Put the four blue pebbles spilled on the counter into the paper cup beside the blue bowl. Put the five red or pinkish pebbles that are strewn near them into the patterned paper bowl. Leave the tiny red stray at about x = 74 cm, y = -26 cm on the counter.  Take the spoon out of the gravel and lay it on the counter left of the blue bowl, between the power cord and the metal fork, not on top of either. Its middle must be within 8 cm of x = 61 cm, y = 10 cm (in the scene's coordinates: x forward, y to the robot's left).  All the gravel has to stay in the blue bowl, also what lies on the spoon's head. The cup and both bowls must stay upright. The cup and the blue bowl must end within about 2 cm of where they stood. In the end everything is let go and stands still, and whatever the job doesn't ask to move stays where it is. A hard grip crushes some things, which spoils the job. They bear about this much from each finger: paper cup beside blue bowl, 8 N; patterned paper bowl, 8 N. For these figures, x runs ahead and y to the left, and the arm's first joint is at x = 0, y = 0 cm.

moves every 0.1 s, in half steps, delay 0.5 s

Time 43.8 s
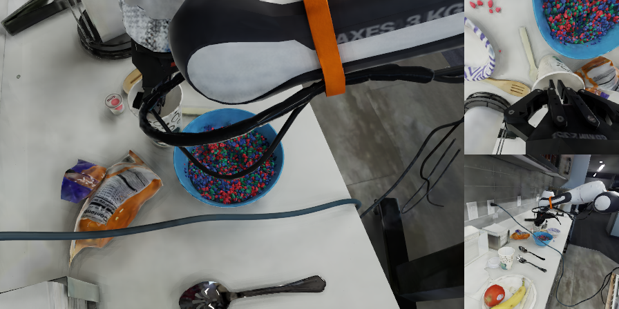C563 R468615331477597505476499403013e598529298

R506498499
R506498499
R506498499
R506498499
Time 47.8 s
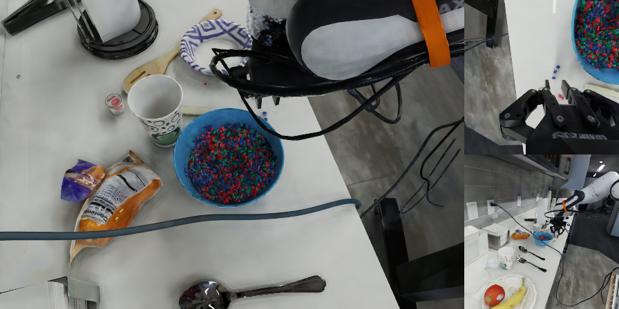C563 R517629342503600500403503478030e613511296

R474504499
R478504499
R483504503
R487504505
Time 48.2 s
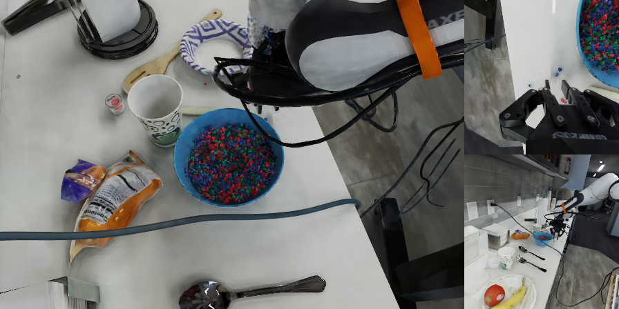C563 R517631342502600501402502479030e612511296

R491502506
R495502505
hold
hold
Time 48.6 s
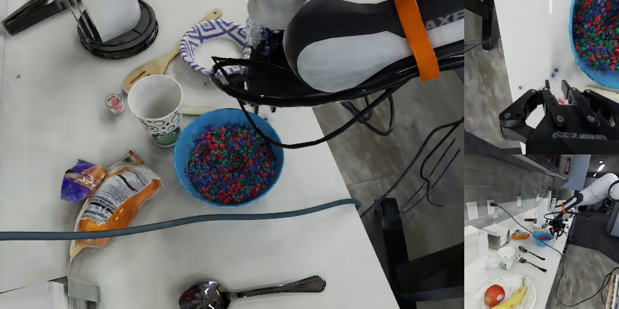C563 R514631341500600500402500480030e611512296

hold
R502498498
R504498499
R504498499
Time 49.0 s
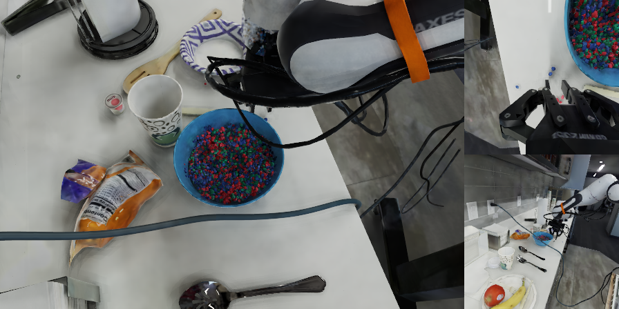C563 R513632342500600500402500481030e610513296

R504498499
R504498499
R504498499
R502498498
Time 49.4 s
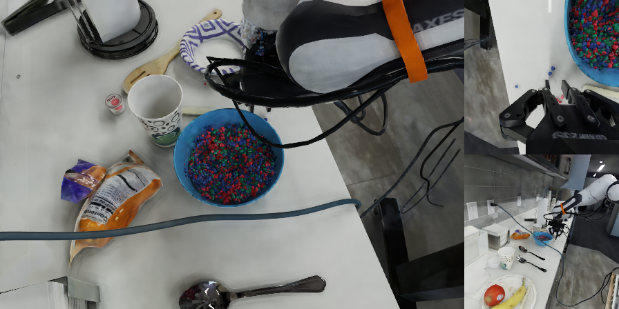C563 R513632342500600500402500480030e610513296

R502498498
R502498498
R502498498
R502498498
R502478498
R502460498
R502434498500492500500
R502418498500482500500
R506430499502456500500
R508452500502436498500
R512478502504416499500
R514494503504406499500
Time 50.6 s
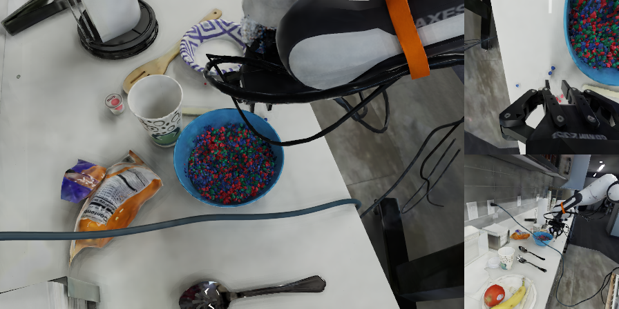C563 R513629342500600499402500479030e612512296

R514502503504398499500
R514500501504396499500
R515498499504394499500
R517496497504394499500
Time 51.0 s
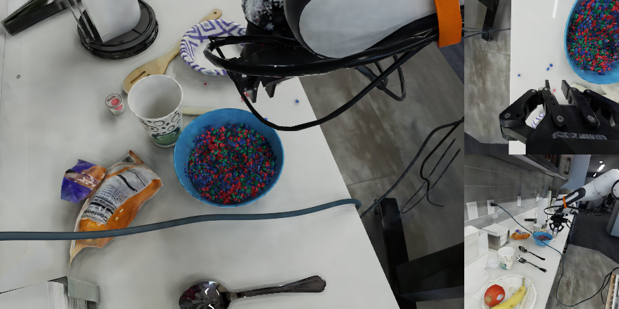C563 R513620341499600498409498458030e615509295

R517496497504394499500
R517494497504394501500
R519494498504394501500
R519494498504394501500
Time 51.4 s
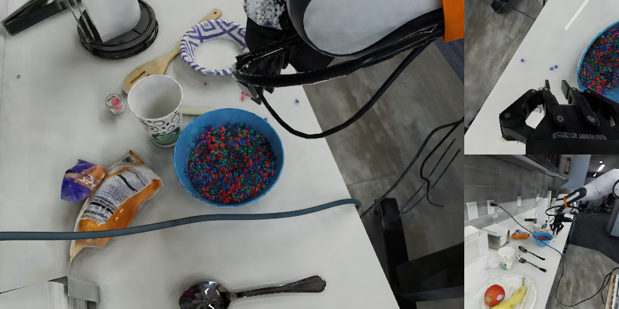C563 R513620341499600498441498419030e615509297

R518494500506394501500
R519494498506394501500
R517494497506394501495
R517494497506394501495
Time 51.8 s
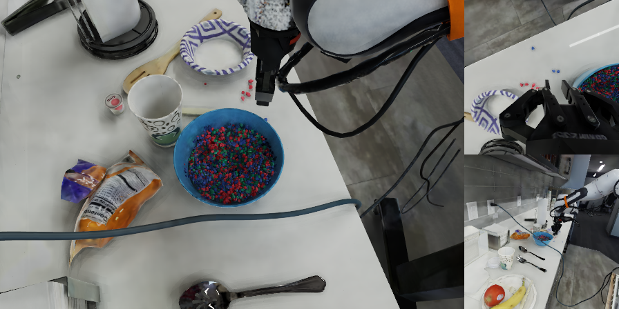C563 R514620340500600498491498400030e616509298

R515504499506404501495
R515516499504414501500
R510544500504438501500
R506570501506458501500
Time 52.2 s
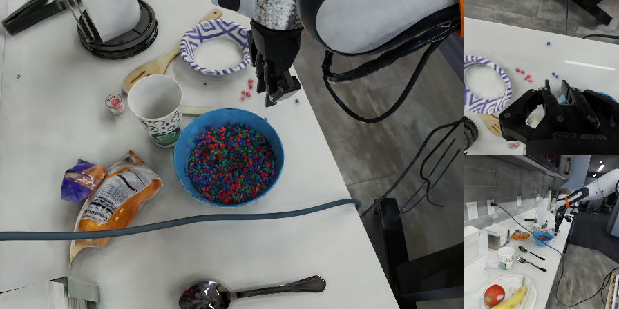C563 R515620339500600498550498413029e618508300

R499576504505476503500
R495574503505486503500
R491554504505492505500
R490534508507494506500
